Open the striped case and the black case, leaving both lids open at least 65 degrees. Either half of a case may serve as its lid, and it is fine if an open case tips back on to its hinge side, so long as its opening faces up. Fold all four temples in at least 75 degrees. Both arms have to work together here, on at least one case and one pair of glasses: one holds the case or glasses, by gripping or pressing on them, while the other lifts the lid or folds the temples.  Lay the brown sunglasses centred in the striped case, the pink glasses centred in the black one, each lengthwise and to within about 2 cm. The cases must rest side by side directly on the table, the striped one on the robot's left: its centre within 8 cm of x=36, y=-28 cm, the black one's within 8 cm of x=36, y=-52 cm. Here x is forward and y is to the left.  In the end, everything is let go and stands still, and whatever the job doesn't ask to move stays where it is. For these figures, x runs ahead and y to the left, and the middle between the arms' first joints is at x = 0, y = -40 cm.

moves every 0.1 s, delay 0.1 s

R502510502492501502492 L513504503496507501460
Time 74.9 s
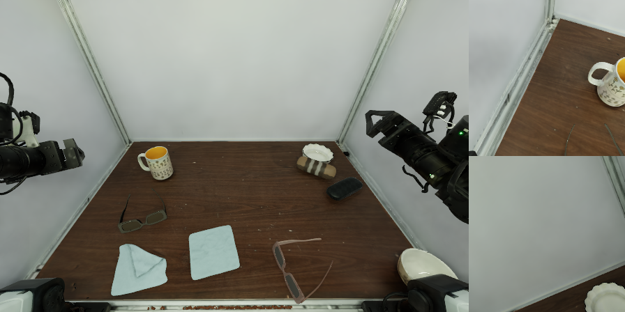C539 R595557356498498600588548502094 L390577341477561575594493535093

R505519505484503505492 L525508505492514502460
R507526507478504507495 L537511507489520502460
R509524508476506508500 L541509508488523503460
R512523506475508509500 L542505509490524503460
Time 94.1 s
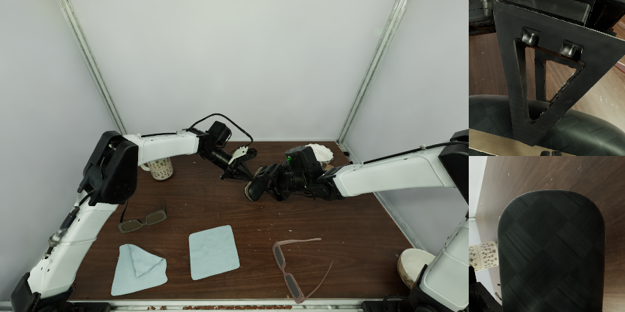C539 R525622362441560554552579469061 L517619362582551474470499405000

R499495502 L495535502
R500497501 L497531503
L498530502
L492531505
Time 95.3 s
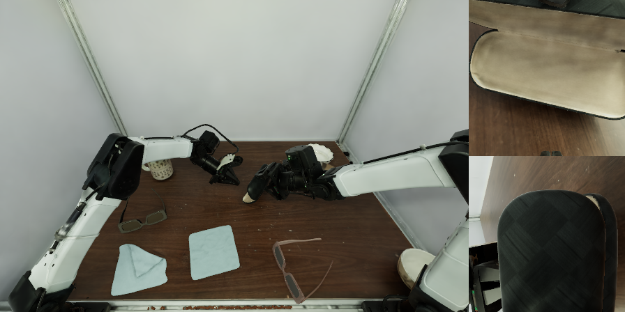C539 R524621363440558555551580470061 L505630371581554476472500404000

L490500497496502498500
L495505493495502499500
L497504493496502498500
L498504494496502498500
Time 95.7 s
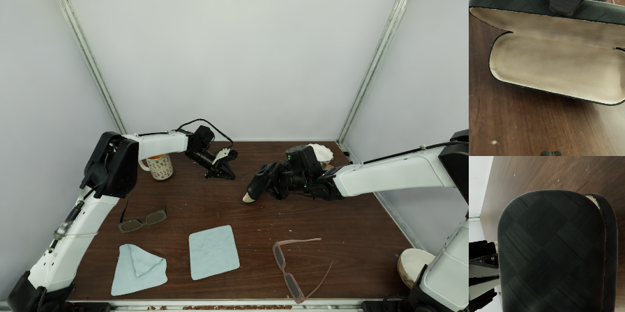C539 R524621363440558555551580470061 L501628373581554476472500404000

L498504495497502498500
L499505496497501499500
L499505497
L499505499
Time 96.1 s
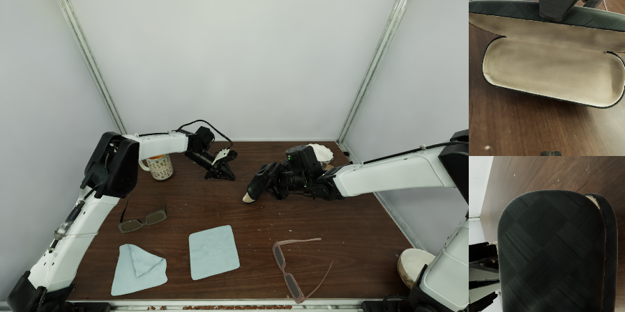C539 R524621363440558554551580470061 L502628371582552474470499405000

L499504499
L499504500
L499503500
hold
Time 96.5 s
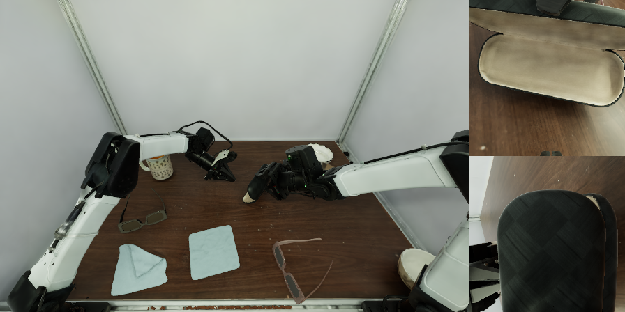C539 R524621363440559554551580470061 L501628371581551473470498405000

hold
hold
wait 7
R501506499504500507500
R503512498507500514500
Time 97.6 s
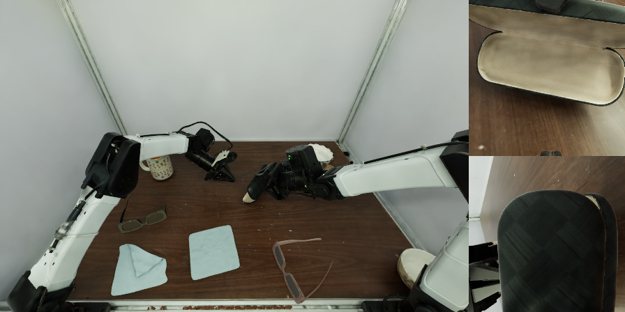C539 R524621363440558555551581470061 L501629371581551473470497405000

R505518496510500520500
R505523496511500523500
R504520501512501524500
R503511502513501524500
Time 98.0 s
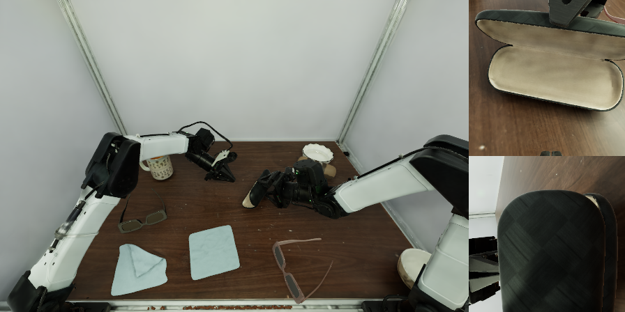C539 R525627360432546558540589477061 L501629371581551473470498405000

R502501502513501522500
R502495501510500517500
R502496499506500512500
R503500498503500508500
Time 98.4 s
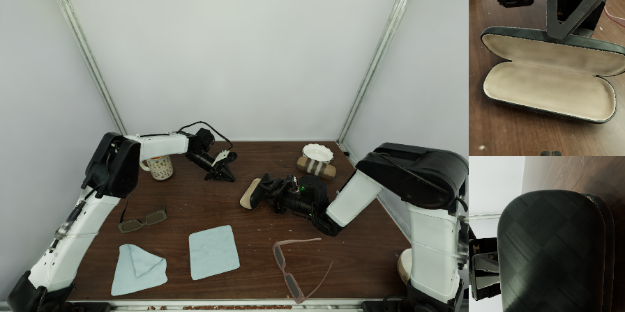C539 R525630361426528562525596487061 L501629371581551473470498405000

R505506497500501504500
R506515496
R507519496
R506520496
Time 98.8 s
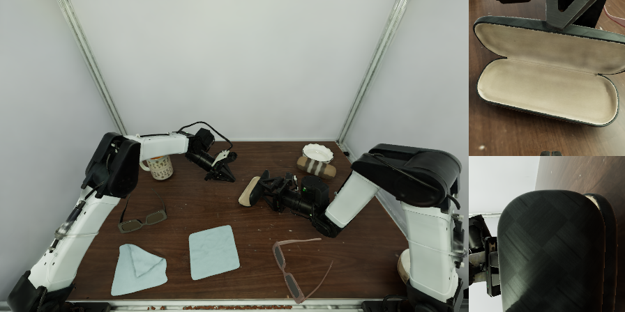C539 R524628362425522562520597491061 L501629371581551473470498405000

R507519496497501501500
R506514496
R506511496
R506512496
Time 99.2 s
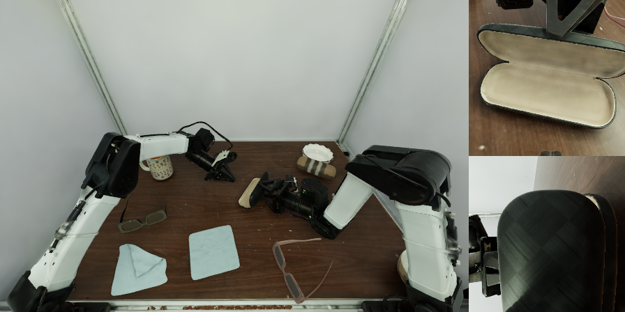C539 R524630362425522562520597491061 L501629371581551473470498405000

R506512496497501500500
R506512496497501500500
R505510497
R503507498
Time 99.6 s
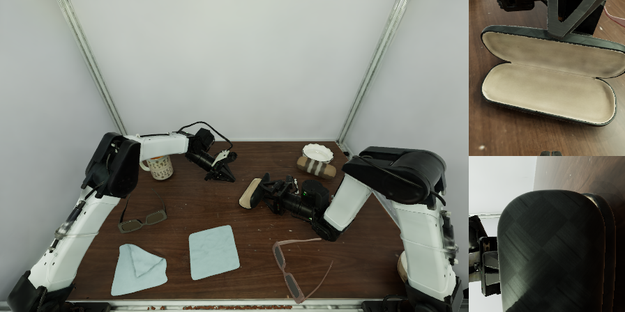C539 R525631361425521563519598490061 L501629371581551473470498405000

R502506499
R501505499
R501505500
R501504500
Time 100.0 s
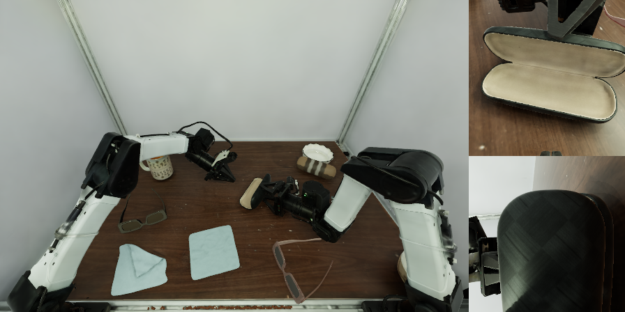C539 R526632361425521563518598489061 L501629371581551473470498405000

R501504500
R501504499
R500503500
R500503500
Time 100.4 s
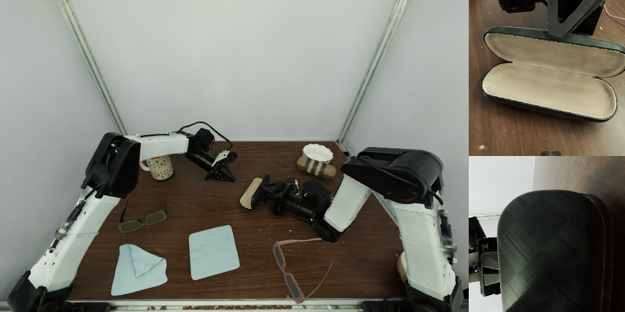C539 R526632361425521563519598489061 L501629371581551473470498405000

R500503500
R500502500
hold
hold
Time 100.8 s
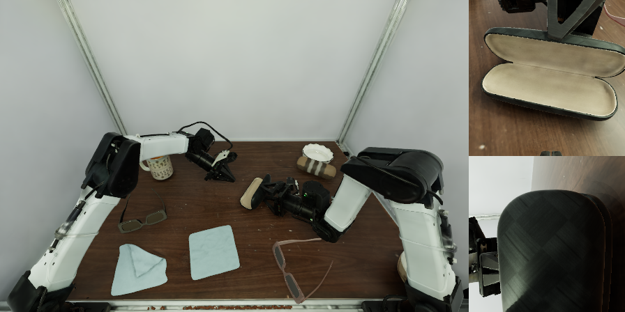C539 R526632361425522563519598489061 L501629371581551473470498405000

hold
hold
hold
hold
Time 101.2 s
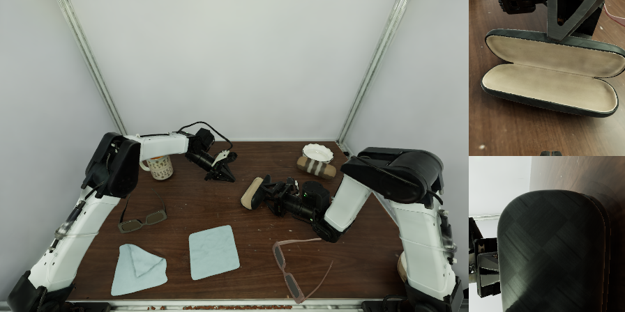C539 R526633361425523563519597488061 L501629371581551473470498405000

hold
R500498500
R500496500
R500496500
R500496500
R499495500
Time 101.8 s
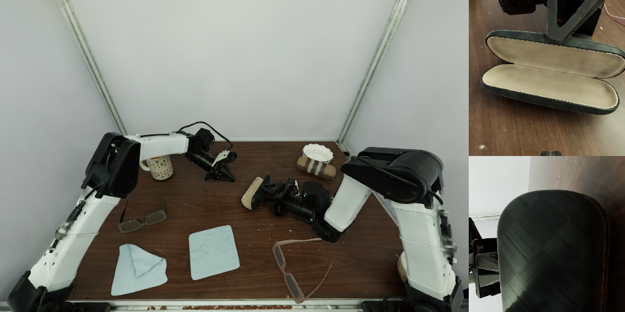C539 R526633361426523563520597487061 L501629371581551473470498405000

R499493500
R499493500
R499493500
R499493501
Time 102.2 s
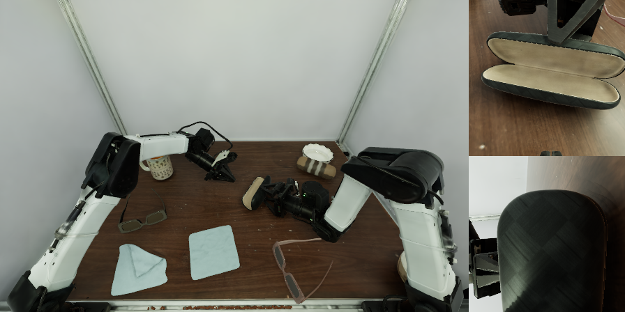C539 R526634361426524562520597486061 L501629371581551473470498405000

R499493500
R499493501
R499493501
R499494501
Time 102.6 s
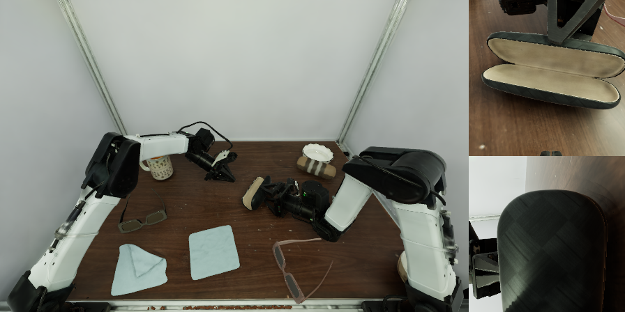C539 R526634361426525562521597486061 L501629371581551473470498405000

R499494501
R499495500
R499496500
R499496500
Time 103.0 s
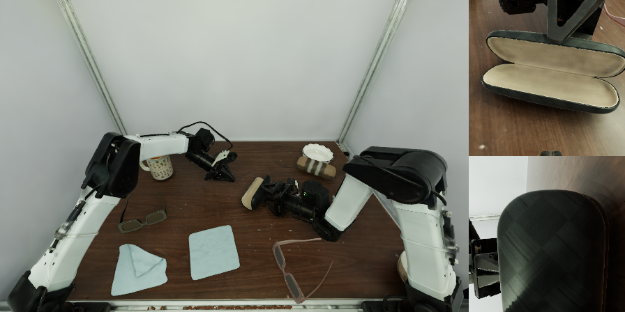C539 R526633361426524562520597486061 L501629371581551473470498405000

R500496501
R500497501
hold
hold
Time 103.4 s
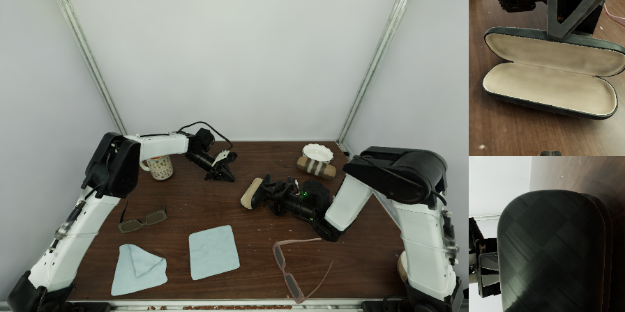C539 R526632361426523563519597488061 L501629371581552473470498405000

hold
hold
hold
R500501500500500500514
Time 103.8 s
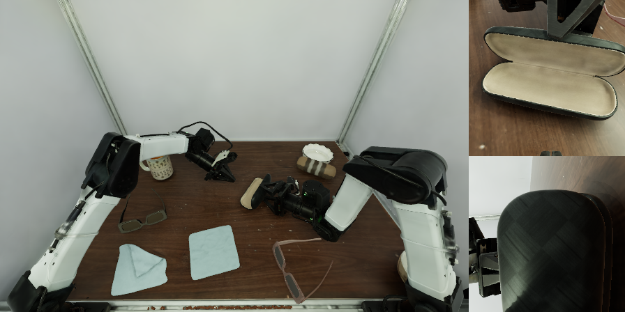C539 R526632361425523563519597488061 L501629371581552473470498405000

R500501500500500500509
R500501500500500500506
hold
R500502499
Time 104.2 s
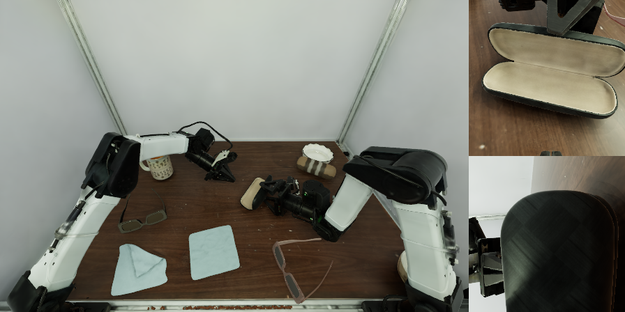C539 R526632361425522563519597488070 L501629371581552473470498405000

hold
hold
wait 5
R511500494496500493507
R522499488492500486507
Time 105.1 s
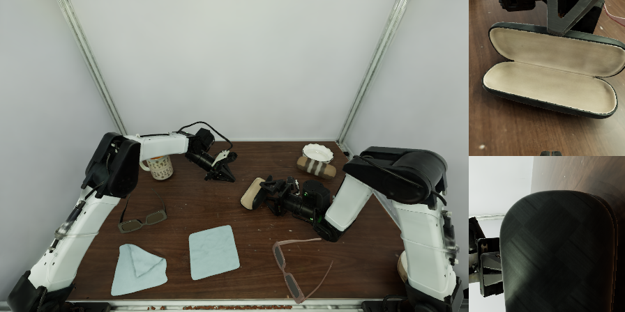C539 R526632361425523563519597488071 L501629371581552473470498405000

R531498483488500479505
R536499483487499476500
R534500482488499480500
R533508478487498483500
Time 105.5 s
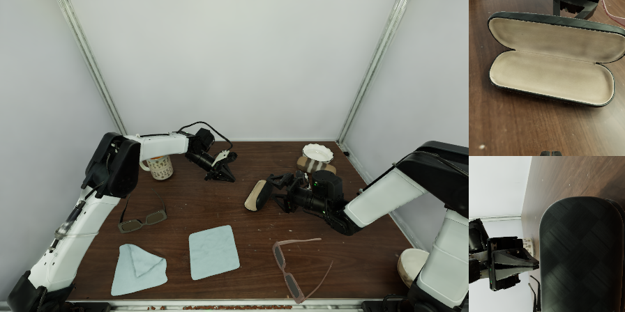C539 R533622358430532563530594485076 L501629371581552473470498405000

R524506479488498487500
R516495484490498490500
R508490483491495485500
R505488482491492479500
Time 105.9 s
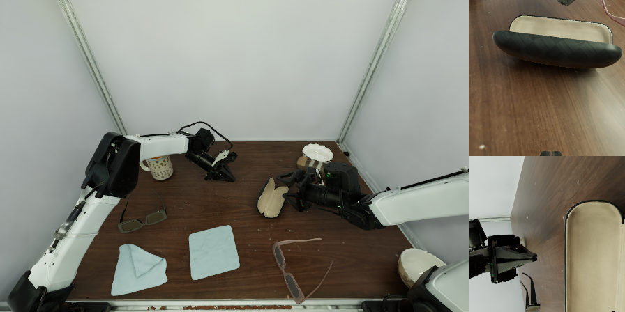C539 R540617353433542561538590480076 L501629371581552473470498405000

R501492477491490475500
R501500469491488472500
R501515459489487469500
R504521457489487467500
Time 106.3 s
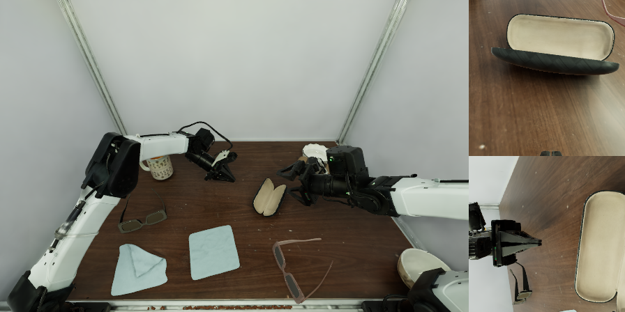C539 R539608348435553554553583482076 L501629371581552473470498405000

R506519460490487468494
R507515462492487469494
R508512462492487470489
R508511462493486471489
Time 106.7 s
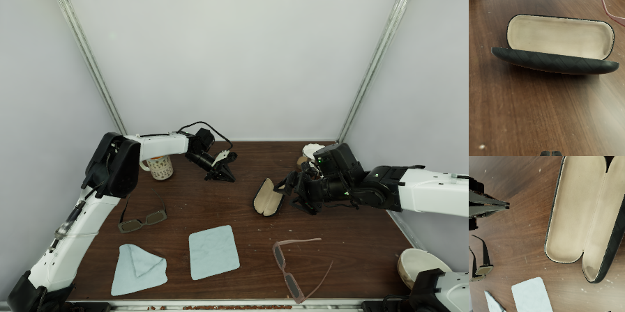C539 R537611337444572541574566486070 L501629371581552473470498405000

R509511462492485472489
R510513462492485472489
R510514462490484471489
R510515461490483471489
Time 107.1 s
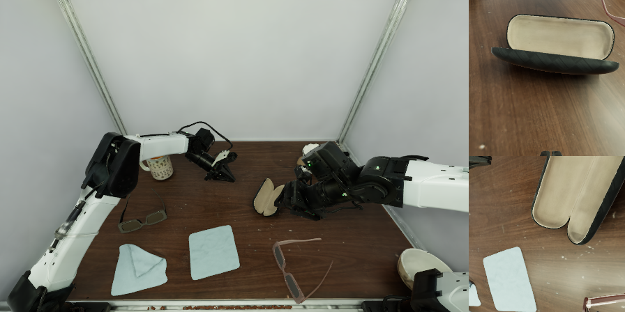C539 R535611326454583530587550496053 L501629371581552473470498405000

R510514461489483472489
R511513461489482473489
R513511471492487478493
R514509473492488480500
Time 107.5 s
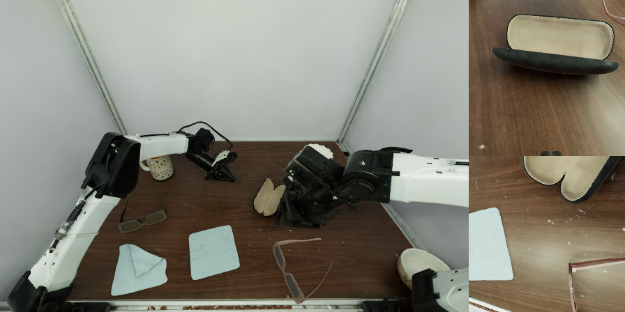C539 R534613316466593516594533508038 L501629371581552473470498405000

R514507475492489481500
R511505476492489482500
R510505482494491484500
R511505483494492486500
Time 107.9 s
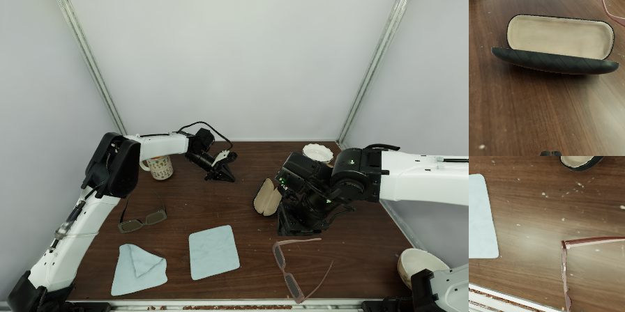C539 R534614310475597508596523517037 L501629371581552473470498405000

R512503484494493487500
R510502484494492487500
R509502484494492487500
R509503484494492488500
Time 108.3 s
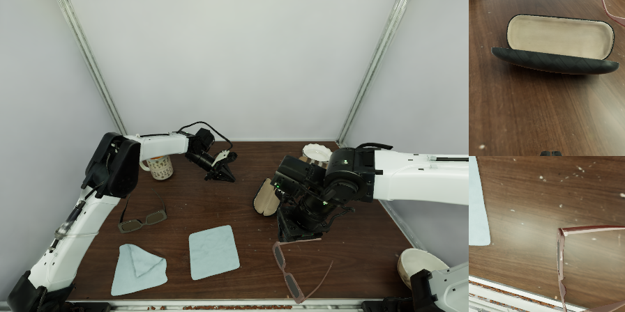C539 R534614307481598504596518522037 L501629371581552473470498405000

R509503484493493488500
R509502485494494489500
R509501488495495490500
R509502490495496491500
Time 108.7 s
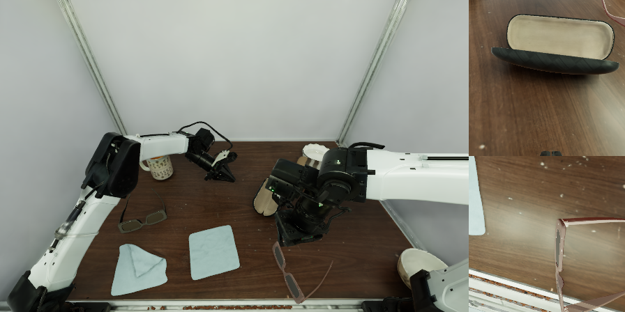C539 R534615304485599501596514526037 L501629371581552473470498405000

R510502492496497492500
R509502493496498493500
R508502493496498493500
R508502493496498493500
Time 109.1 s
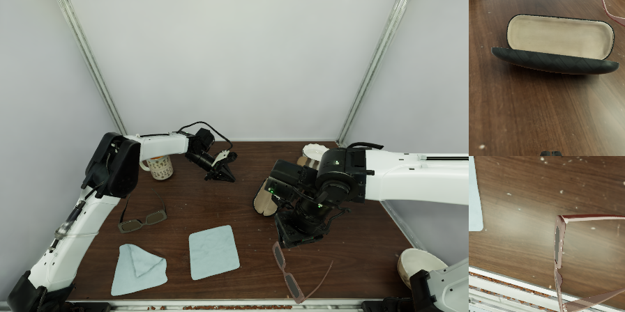C539 R534615304487599501595513527037 L501629371581552473470498405000

R507501494497498494500
R507501494497499495500
R506500495498499496500
R504500497
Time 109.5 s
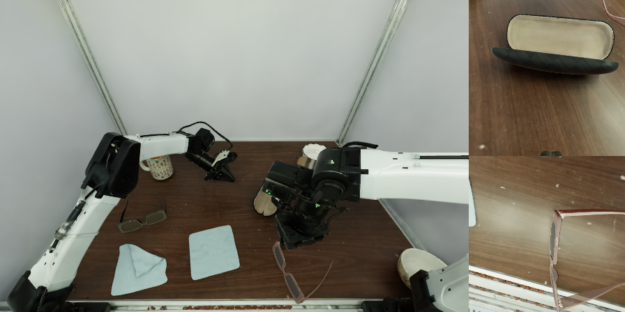C539 R536615303491600498595509528037 L501629371581552473470498405000

hold
hold
hold
hold
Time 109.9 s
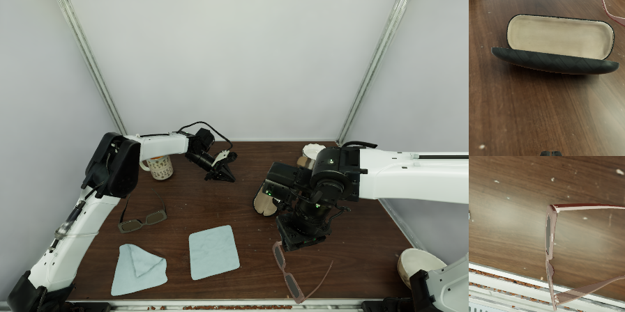C539 R536615302493600497595508529037 L501629371581552473470498405000

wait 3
R498514494
R498527488
R499531486
R500539487500501500500
R497539491
R497537493501502502500
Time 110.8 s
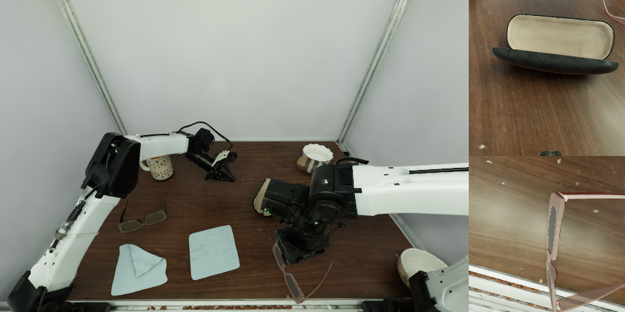C539 R536623297494600496595507532037 L501629371581552473470498405000

R497534496
R495530500501502502500
R496528501501503502500
R498527500
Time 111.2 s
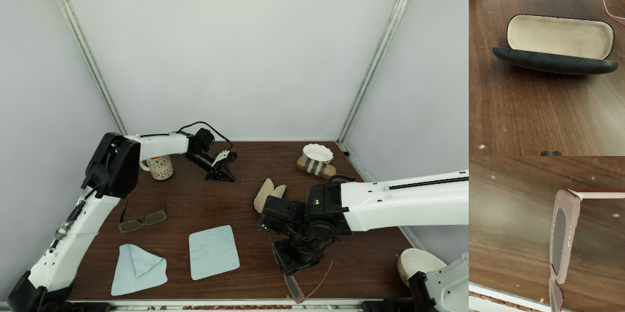C539 R535632296493600497594507532037 L501629371581552473470498405000

R499524499
R500517500
R501515500
R503514500
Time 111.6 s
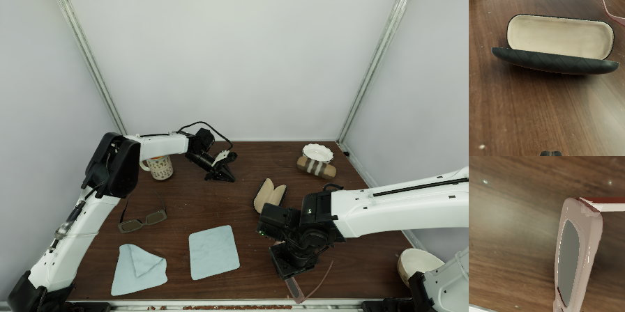C539 R534637296492600497594508532037 L501629371581552473470498405000

R504516499
R505517498
R505517498
R505515498
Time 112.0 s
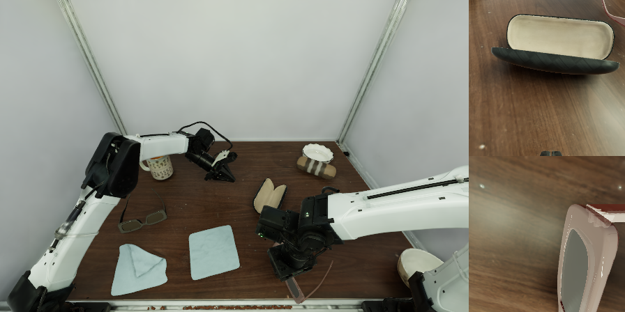C539 R534640296492600497594509532037 L501629371581552473470498405000

R505511498
R505509498
R506507498500502499494
R506507498499502498494
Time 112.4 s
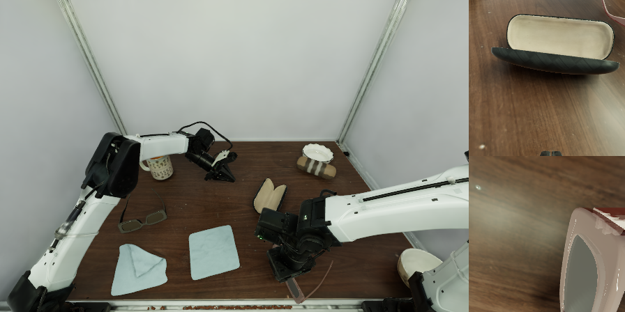C539 R533641296491600497594509532036 L501629371581552473470498405000

R507507498499502498489
R507507498499502498489
R507506499500502498489
R504504499500501499489
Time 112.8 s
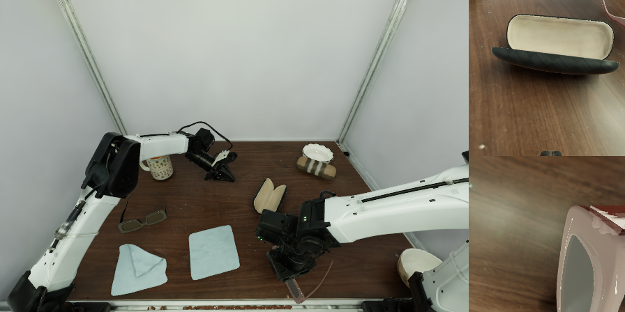C539 R534642295492600497595508531022 L501629371581552473470498405000

R501502500500501500490
R500500501500500500492
R500500501500500500494
R500500500500500500495
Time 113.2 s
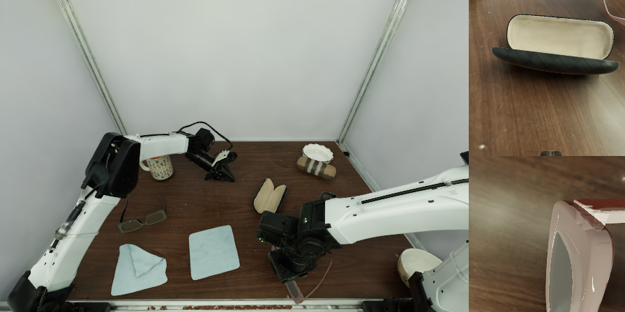C539 R535643295493600497595508531007 L501629371581552473470498405000

hold
hold
hold
hold
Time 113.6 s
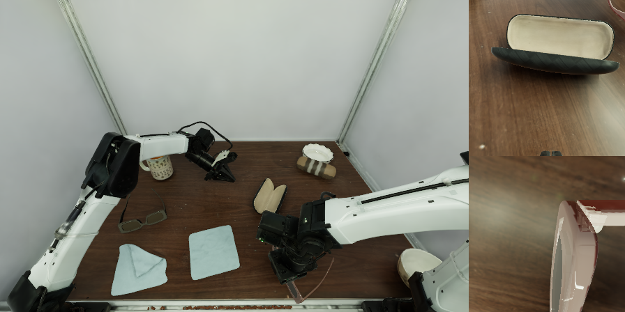C539 R535643295493600497595508531004 L501629371581552473470498405000

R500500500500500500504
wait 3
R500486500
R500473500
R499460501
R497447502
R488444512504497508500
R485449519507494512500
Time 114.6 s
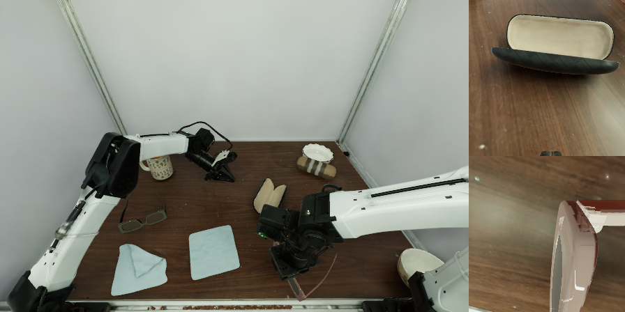C539 R534635295493600497595508530003 L501629371581552473470498405000

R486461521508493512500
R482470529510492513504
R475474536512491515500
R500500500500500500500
